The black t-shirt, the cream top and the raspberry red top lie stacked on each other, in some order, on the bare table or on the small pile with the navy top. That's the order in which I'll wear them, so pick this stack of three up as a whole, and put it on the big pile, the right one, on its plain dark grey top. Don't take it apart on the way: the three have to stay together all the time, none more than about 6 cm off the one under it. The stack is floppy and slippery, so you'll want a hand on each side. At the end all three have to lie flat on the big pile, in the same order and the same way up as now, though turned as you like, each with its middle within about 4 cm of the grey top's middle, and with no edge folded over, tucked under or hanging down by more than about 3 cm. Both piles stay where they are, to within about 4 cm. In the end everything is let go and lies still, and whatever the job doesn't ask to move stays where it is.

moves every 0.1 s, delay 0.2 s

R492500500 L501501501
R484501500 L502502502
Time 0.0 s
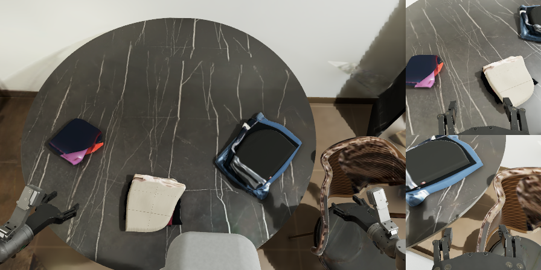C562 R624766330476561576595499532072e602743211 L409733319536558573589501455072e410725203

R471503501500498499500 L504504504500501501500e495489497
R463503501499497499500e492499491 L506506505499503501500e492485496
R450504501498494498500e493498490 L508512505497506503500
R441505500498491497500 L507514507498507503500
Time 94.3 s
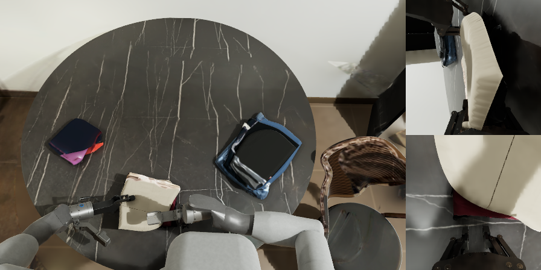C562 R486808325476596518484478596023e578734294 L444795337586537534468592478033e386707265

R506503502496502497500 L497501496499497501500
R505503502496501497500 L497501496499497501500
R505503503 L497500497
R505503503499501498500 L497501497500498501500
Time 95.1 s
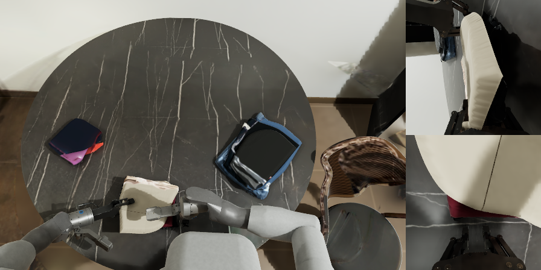C562 R487809325481598510485487598023e575731297 L444795334583538540470592476033e385704262

R505503503497501498500 L497501497500498501500
R505503502497501498500 L496501498500497500500
R505502503498502498500 L496501498
R505502502498502498500 L497500498
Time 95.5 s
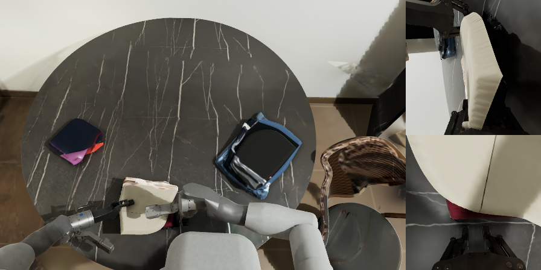C562 R487809325484599505486493599023e573730299 L444795333582537543471592475033e384703261

R505503501496502497500 L497500498500498501500
R505503502496501496500 L497500498
R505502503497501497500 L497501497500498501500
R505502503 L497501499
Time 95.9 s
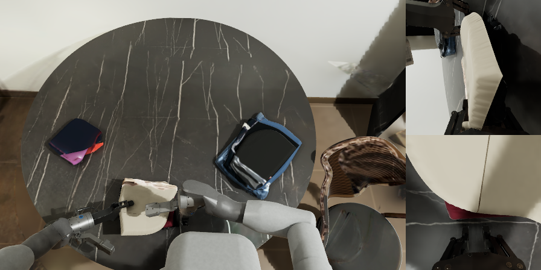C562 R487809325486599501487497599023e571729300 L444795332581537545472592474033e384702260

R505502503 L497501500
R504501502 L497501500
R504501501 L497501500
R503502501 L497500500
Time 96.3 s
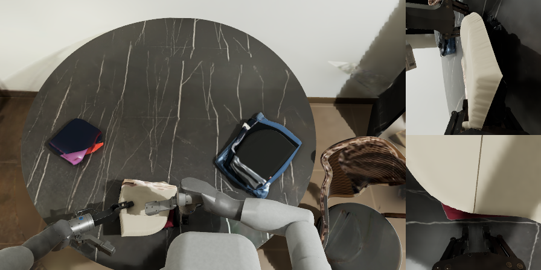C562 R488809325487599499487499599023e570728300 L444795332581537546472592474033e384702260

R502501501 L498500501
hold
hold
hold
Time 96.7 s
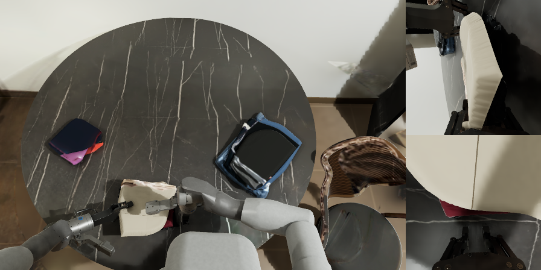C562 R489810326488599499488500599023e570728300 L443795332580538546472592473033e384701260

R497502502
R494503504
R494503503500500499500
R494502501
R494501500
R495501500
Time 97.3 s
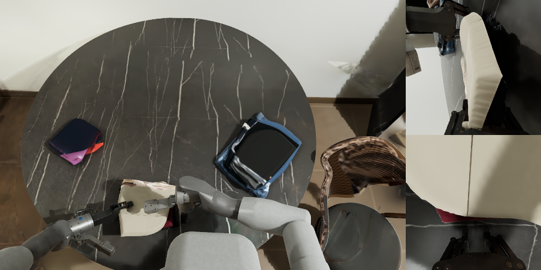C562 R487811327489599499488500599023e568728301 L443795332580538546472592473033e384701260

R495501499
R494500499
R494500499
R493499499
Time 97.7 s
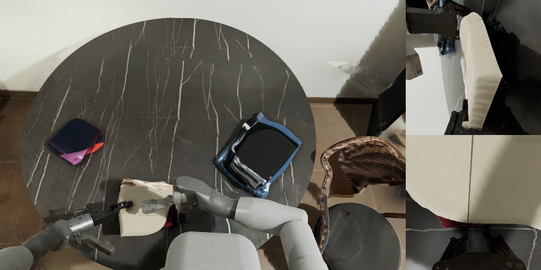C562 R485811327489599499488500599023e565728301 L443795332580538546472592474033e384701260

R494499499
R495499499 L502500498
R496499499 L502500498
R496499499 L502500498
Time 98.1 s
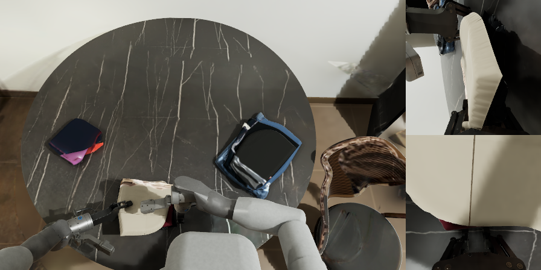C562 R485811327490599499489500599023e564728301 L443795332580538547471592474033e384701260

R497499499 L502500498
R497499499 L502500498
R496499499 L502500498
R496499499 L502500498
R496499499500497500500 L502501498
R496499499500495500500 L502501498
R496499499501494500500 L502501498
R496499499501494500500 L502501499
R496499499500494501500 L502500499
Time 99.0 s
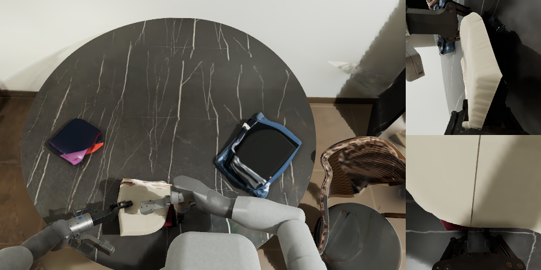C562 R484811327490600498485500599023e564727301 L443795332580538547471592474033e384701260

R496499499500495501500 L501500499
R496499499500497501500
R496499499
R496499499
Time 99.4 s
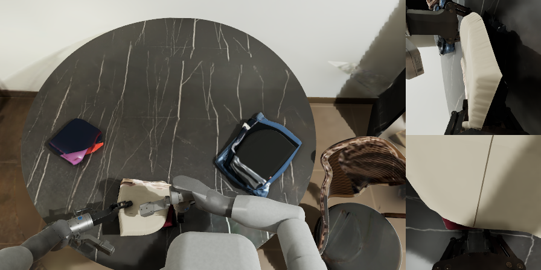C562 R484811327490600498479500598023e563726302 L443795332580538547471592474033e384701260

R496499499
R496499499
R496499499
R496499499
R496499499
R496498499501499501500
R496498499502498501500
R496498499504498501500
R496498499504499502500
R496498498505499503500
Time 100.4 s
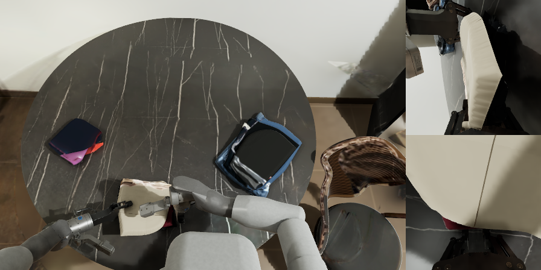C562 R484811327490600499478499598023e564726302 L443795332580538547471592474033e384701260

R496497498506499503500
R496497498506498503500
R495497498506498503500
R495497498506499503500
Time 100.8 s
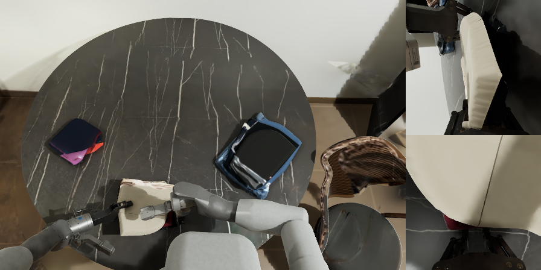C562 R484811327488599507478491597023e567727301 L443795332580538547471592474033e384701260

R495497497506498503500
R495497497506498503500
R495497497506498503500
R495497497506498503500
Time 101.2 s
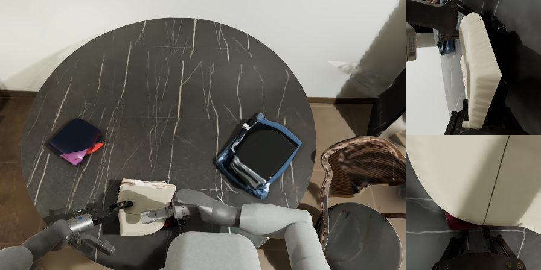C562 R484810327486598515477482596023e570729299 L443795332580538547471592474033e384701260

R496497497506498503500
R496497496505499502500
R495497496503499502500
R495498497
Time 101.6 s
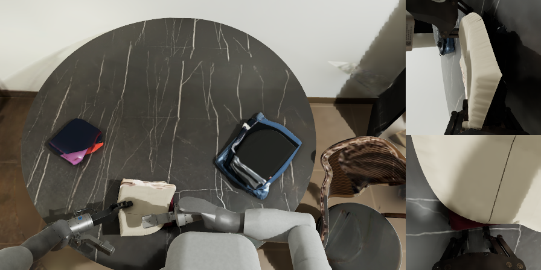C562 R484810327483596523477473593023e572731298 L443795332580538546471592474033e384701260

R495498498
R495498498
R495498498
R496498498
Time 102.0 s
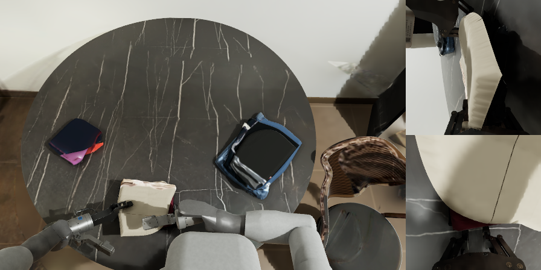C562 R484810327482595525477471593023e573732297 L443795332580538546472592474033e384701260

R496498498
R496498499
R496498499
R496497499
R496495499
R496494499
R496493499
R496493499
R496494499
R497496500
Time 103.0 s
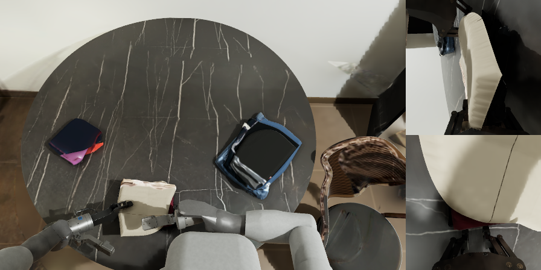C562 R484808327482595525476471593023e573732297 L443795332580538546472592474033e384701260

R497497500
R497497499
R497498499
R498498500
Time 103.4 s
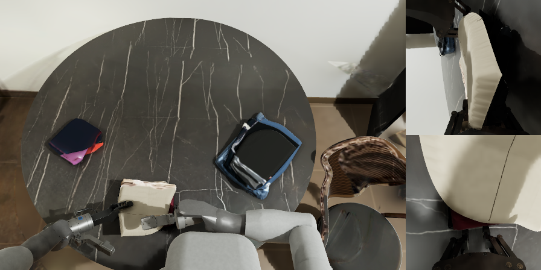C562 R483807327482595525476471593023e573731298 L443795332580538546472592474033e384701260

hold
hold
hold
hold
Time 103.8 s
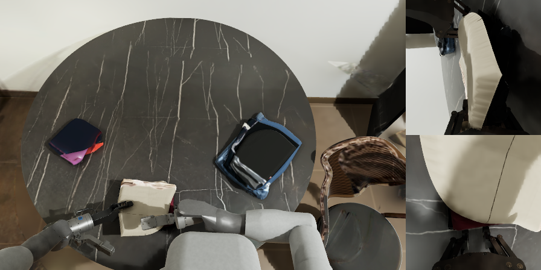C562 R483807326481595525476471593023e573731298 L443795332580538546472592474033e384701260

hold
hold
hold
hold
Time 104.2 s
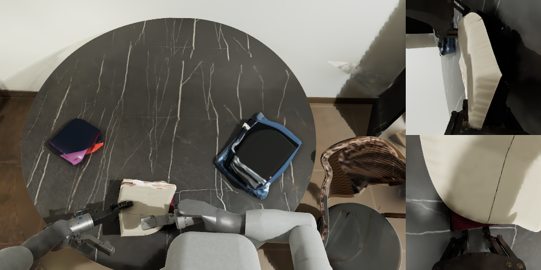C562 R483807326481595525476471593023e573731298 L443795332580538546472592474033e384701260

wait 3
R499500500500499502500
R499500500500499503500
R500501499499499504500
R500501499498499505500
R500501499498499506500
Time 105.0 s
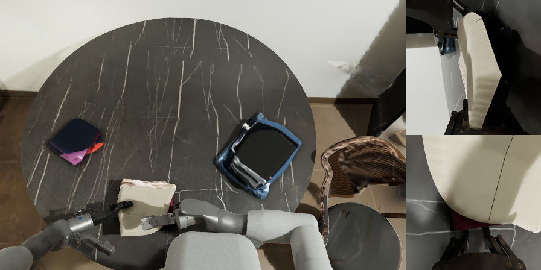C562 R482807327478594524476471592023e575732297 L443795332580538546472592474033e384701260

R500501499499499506500
R500501499499499506500
R499501499498499506500
R499501499498499506500
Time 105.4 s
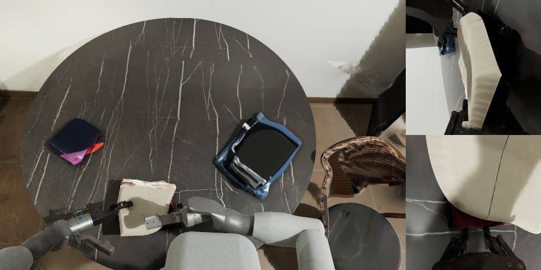C562 R482807327470593522476470593023e579734294 L443795332580538547472592474033e384701260

R499500499498499506500e510509488
R500500499498499506500e510509488
R500501499498499507500
R500501499499498507500
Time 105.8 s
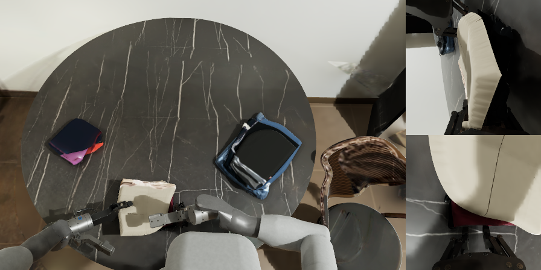C562 R482807327462591519477471593023e583736291 L443795332580538547471592474033e384701260

R500501499499499506500
R500500499498499506500
R500500499498499506500
R500501500499499506500
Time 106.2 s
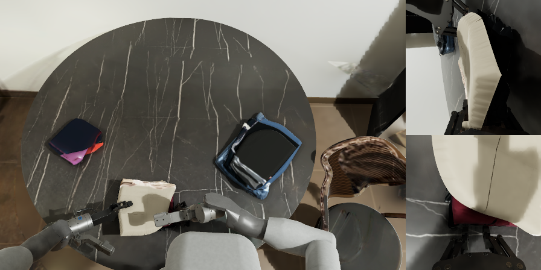C562 R482807327454587516478471593023e587738288 L443795332580538547471592474033e384701260

R500502500499499505500
R500502499499499504500 L502500499
L502500499
L502500499
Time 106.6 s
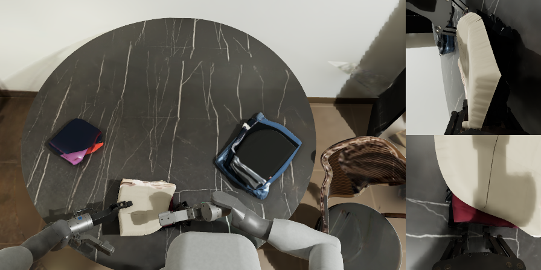C562 R481806327447583514478470593023e590739285 L443795332580538547471592474033e384701260

L502500499
L502500499
L502500499
L502500499
L502500499
L502500499
R500501499499501500500 L502500499
R500501499499502500500 L502500499
R501501499500504501500 L502500499
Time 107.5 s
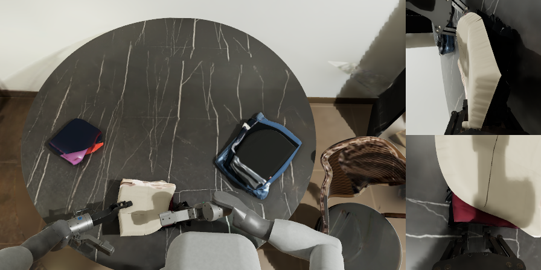C562 R481806327446583514478470593023e590739285 L443795332580538547471592474033e384701260

R501501499500504501500 L502500499
R501501499500505501500 L502500499
R502501500500506502500 L502500499
R502502499500507502500 L502500499
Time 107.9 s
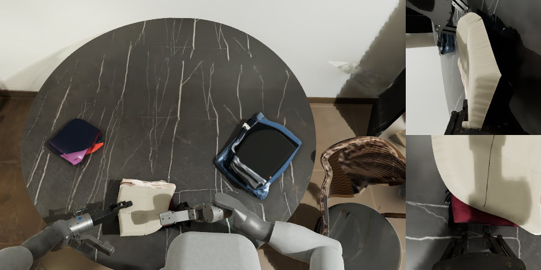C562 R481806326445582516483470594023e591740283 L442795332580538547471592474033e384701260

R502502499500507502500 L502500499
R502501499500507502500 L502500499
R502501499500507501500 L502500499
R502502498500507501500 L502500499
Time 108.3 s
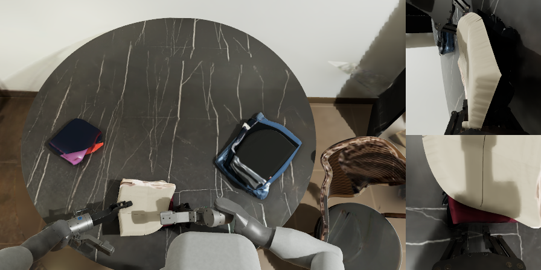C562 R482806326445580522493469595023e591743279 L442795332580538547471592474033e384701260

R502502498500506502500 L502500499
R502502498500506502500 L502500499
R502502498500507501500 L502500499
R502502498500507501500 L502500499
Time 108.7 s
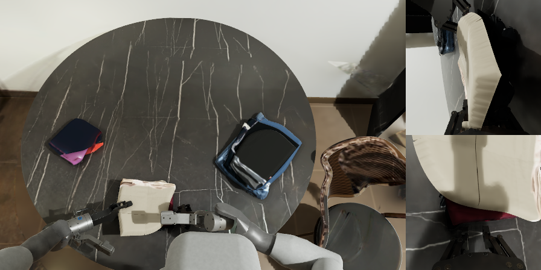C562 R482806326445579527502469595023e591746275 L442795332580538547471592474033e384701260

R502501498500506502500
R502501498500506502500
R502502498500507501500
R502502497500507501500
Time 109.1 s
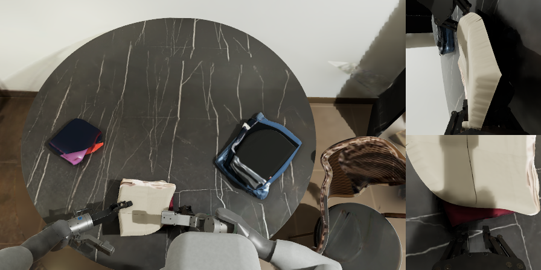C562 R482806326446578532510468594023e591748271 L443795332580538547471592474033e384701260

R502502497501506501500
R502502497501506501500
R502502497500506501500
R502502497500505501500
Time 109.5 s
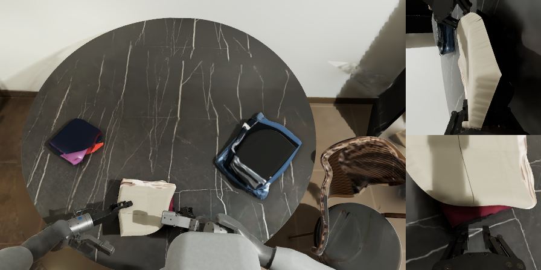C562 R483806326447576539521467592023e590751266 L443795332580538547471592474033e384701260

R501503498500504501500
R501503498
R501502498
R501502498
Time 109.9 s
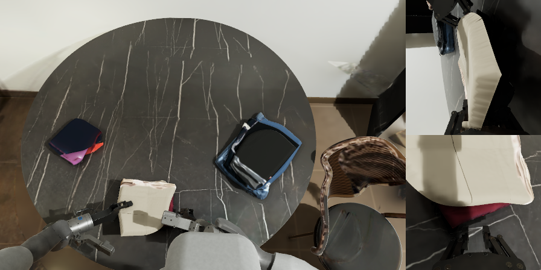C562 R483806326448574543527467590023e589752262 L443795332580538547471592474033e384701260

R501502498
R501502498
R501502499
R501502499
R500502499
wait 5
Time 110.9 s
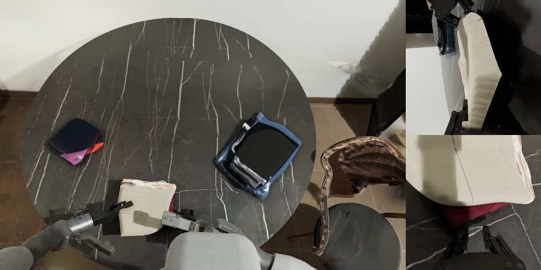C562 R484806326449575543528467590023e589752261 L443795332580538547472592474033e384701260

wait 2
R499500500500501502500
R499500500500501503500
R500500500500501504500
R500499500500502505500
R500499500499503506500
R500499500499503506500
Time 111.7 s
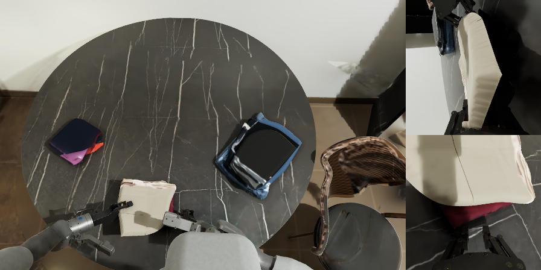C562 R483807325446572543530469590023e590753259 L443795332580538547472592474033e384701260

R501500501500503506500
R501500501500503506500
R501500501500503506500
R501500501500503506500
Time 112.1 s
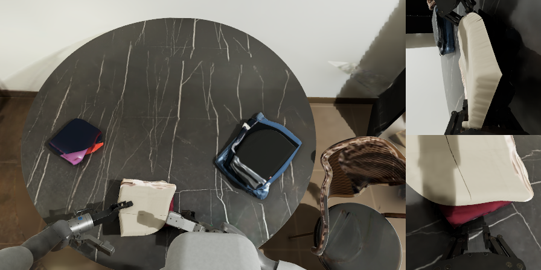C562 R483807325442568545536472589023e591754254 L443795332580538547472592474033e384701260

R501500501500503506500
R501500501500503506500
R501500501501503506500
R501500501501502505500
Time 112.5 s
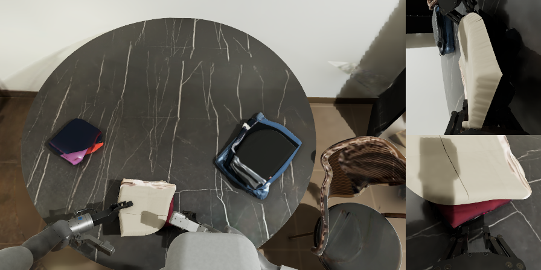C562 R483807325438563547542475587023e591754250 L443795332580538547472592474033e384701260

R502500500500502503500
R502499501
hold
hold
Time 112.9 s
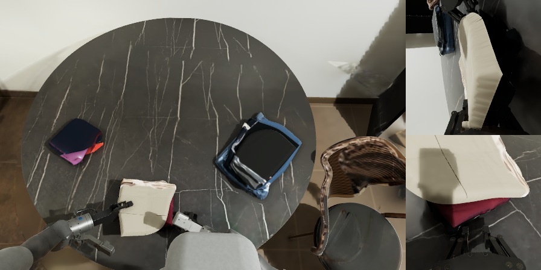C562 R483807325436559549545477586023e592754248 L443795332580538547472592474033e384701260

hold
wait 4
R502500501499497497500
R504500501497493493500
R506499501496488487500
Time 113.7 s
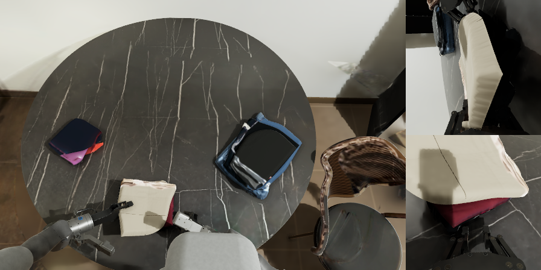C562 R484807325436560549545477586023e592754249 L443795332580538546472592474033e384701260

R507498502495485483500 L498500501
R507497503496484481500 L498499502
R507497504497484481500 L498499502
R506500502496484481495 L498499502
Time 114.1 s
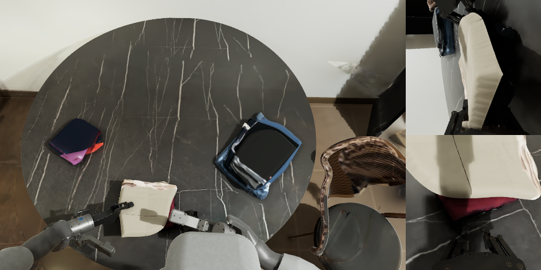C562 R486808323442575532524479595023e593750262 L444795331580538546472592473033e384701260

R506501503496484481495 L498499502
R505501504496484481495 L498499502
R505502505496485480500 L498499502
R504503505496485480500 L499500502
